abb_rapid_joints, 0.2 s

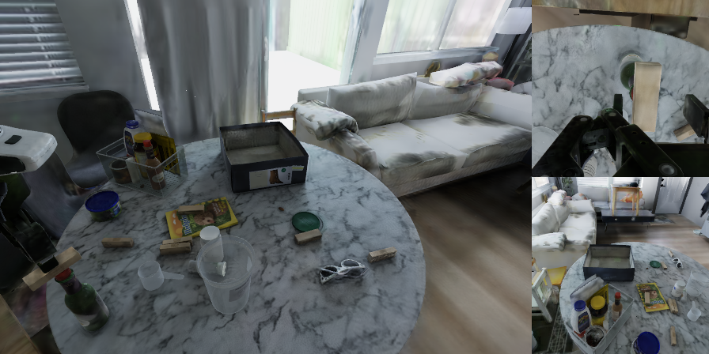R joints -5 -60 -12 -173 -11 115 -11, 237 -69 219, -1 0 -100, -6 100 0, 60. Camera 225 -511 567, 67 46 -58, 57 -82 2
MoveAbsJ [-5.1,-59.8,-12.4,-173.3,-11.5,114.9,-11.0], vmax, fine, tool0;
g_MoveTo 60.3;

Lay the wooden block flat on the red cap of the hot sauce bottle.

MoveAbsJ [-5.4,-57.3,-13.0,-174.8,-12.2,119.4,-10.7], vmax, fine, tool0;
